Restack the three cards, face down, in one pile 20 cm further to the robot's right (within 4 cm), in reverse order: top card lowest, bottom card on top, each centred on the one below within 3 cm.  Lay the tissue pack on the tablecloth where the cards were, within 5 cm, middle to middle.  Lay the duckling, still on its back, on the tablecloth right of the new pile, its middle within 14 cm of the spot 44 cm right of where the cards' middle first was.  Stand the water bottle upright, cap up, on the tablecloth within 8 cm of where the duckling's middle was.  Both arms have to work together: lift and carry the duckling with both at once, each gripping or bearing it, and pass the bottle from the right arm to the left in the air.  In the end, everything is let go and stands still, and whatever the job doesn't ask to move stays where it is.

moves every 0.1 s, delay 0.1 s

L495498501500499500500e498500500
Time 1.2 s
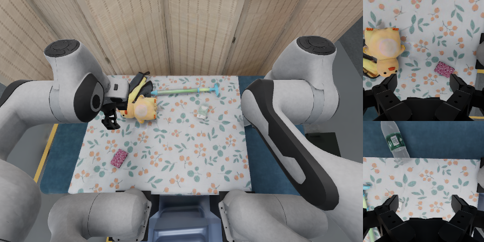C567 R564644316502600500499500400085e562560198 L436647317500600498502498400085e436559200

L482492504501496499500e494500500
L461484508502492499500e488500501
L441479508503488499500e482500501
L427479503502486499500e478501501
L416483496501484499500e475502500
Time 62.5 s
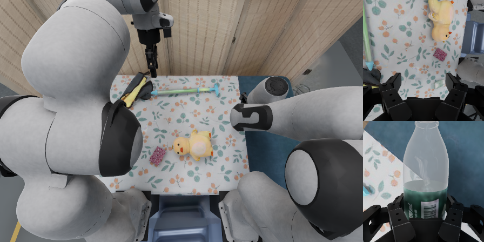C567 R576689348512595529565515425059e557553250 L470634360503591458505458409072e454561270

R471494502506493495490 L503501503
R471495501507494495490 L503501503
R472495501507494495490 L503501503
R473495501507494495490 L502501503
R472494502507494496490 L503501503
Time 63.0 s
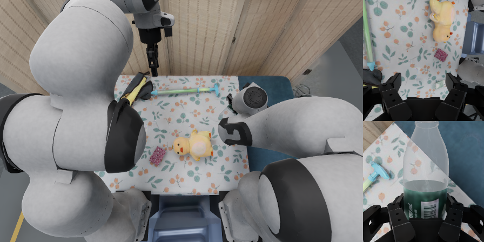C567 R560686349514590542575518436059e546554246 L471634361503591458505458409072e455562272

R472494501507493496490 L503501503
R473495500506493495490 L503501503
R472495502506494495490 L502501503
R471495502507494495490 L502501503
R472495502507494496490 L503501503
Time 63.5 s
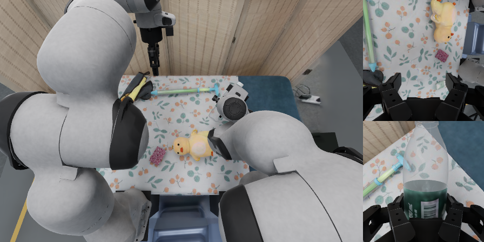C567 R546683350515584553583519447059e533558241 L472635362503591458505458409072e456563273

R473495501507494496490 L503501503
R472495502507494495490 L503501503
R472495502507493495490 L502500503
R471495502507494495490 L503500503
R472495502506494496490 L503501503
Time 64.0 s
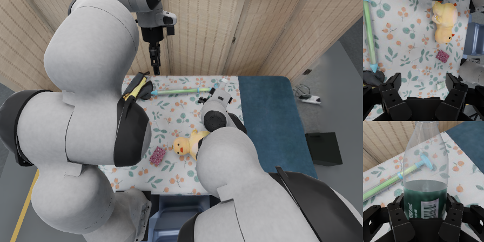C567 R531680351513576564590518460059e519564234 L473635364503591458505458409072e457564274

R472495503506494495490 L503502502
R471495502507494496490 L502501503
R472495502507494496490 L502500503
R472496502507493495490 L503500503
R472495503507493495490 L503501503
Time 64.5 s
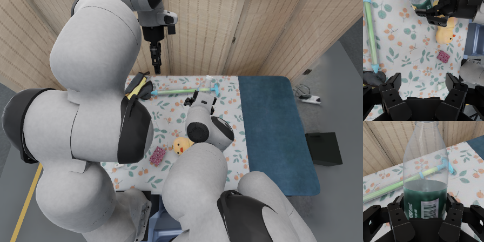C567 R515678352510567573595515474059e508573225 L474635365503591458505458409072e458565275

R471495503507494496490 L503501503
R472495502507494496490 L502501503
R471495502507494496490 L503501503
R472495503507494496490 L503501503
R472496502506494495490 L503501503
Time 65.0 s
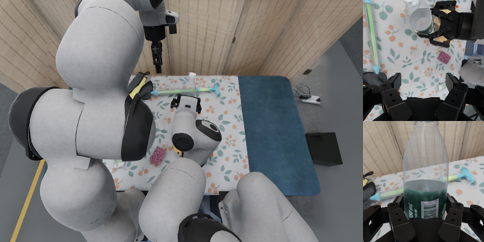C567 R498674354504556583599510489059e499586216 L475636366503591458505458409072e459566277

R471495502507493495490 L502501503
R472495503507494496490 L502501503
R484498502504497498490 L502501502
R487499502503497498490 L503500501
R486497502504496497490 L502500501
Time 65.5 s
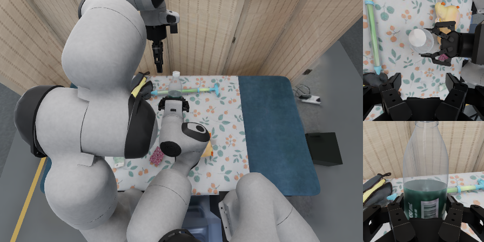C567 R488673354500550587600506497059e494595211 L475636367503591458505458409072e459567278

R482497502505496497490 L502500502
R491500501503498498490 L502501502
R494500501502499498490 L502500501
R494498502502498498490 L501500501
R492499502502498498490
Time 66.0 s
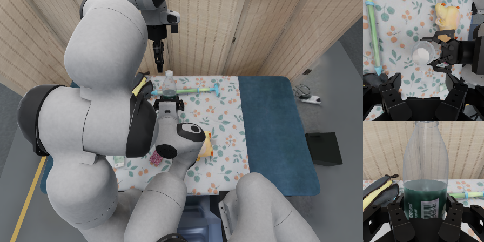C567 R480671355496545589600502503059e493600209 L476636368503591458505458409072e460567278

R494500501502498499490 L501500501
R495500501502499499490 L502501501
R494500501502499498490
R493500501502499498490
R496500500
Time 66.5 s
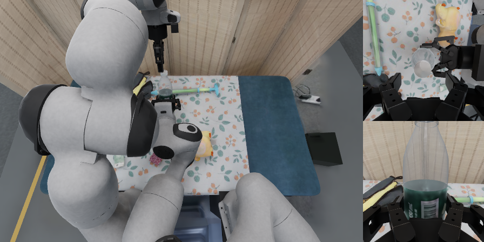C567 R477671355494543590600500506059e492602208 L476637368503591458505458409072e460568279

hold
R502501500
R502501500
R502501500
hold
hold
